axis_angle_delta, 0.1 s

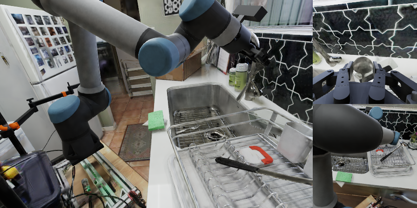R 487 -511 300, 70 -37 -60, -57 -81 -16, 37. Camera -88 -652 435, 58 69 -44, 71 -69 -14

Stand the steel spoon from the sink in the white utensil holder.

position: -1.9 -3.6 3.8; rotation: -0.49 -0.84 0.25 3.6; gripper: 0.0
